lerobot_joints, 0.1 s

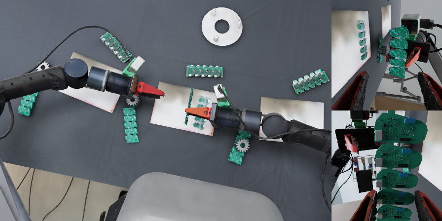R joints 5 139 -67 30 -13 22, 339 1 105, 2 96 -27, -2 -27 -96, 36. L joints -8 131 -81 -70 35 19, 375 104 112, -4 -98 -22, 0 -22 98, 53. Camera 213 51 919, 15 3 -99, 17 -98 0
{"right_j1.pos": 5.2, "right_j2.pos": 139.0, "right_j3.pos": -66.8, "right_j4.pos": 29.6, "right_j5.pos": -13.4, "right_j6.pos": 22.2, "right_grip.pos": 43, "left_j1.pos": -7.9, "left_j2.pos": 130.9, "left_j3.pos": -80.6, "left_j4.pos": -70.4, "left_j5.pos": 35.5, "left_j6.pos": 19.1, "left_grip.pos": 62}

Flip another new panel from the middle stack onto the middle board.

{"right_j1.pos": 10.2, "right_j2.pos": 141.6, "right_j3.pos": -61.9, "right_j4.pos": -20.2, "right_j5.pos": -25.9, "right_j6.pos": 74.8, "right_grip.pos": 30, "left_j1.pos": -10.0, "left_j2.pos": 125.3, "left_j3.pos": -77.3, "left_j4.pos": -60.7, "left_j5.pos": 36.1, "left_j6.pos": 11.0, "left_grip.pos": 63}
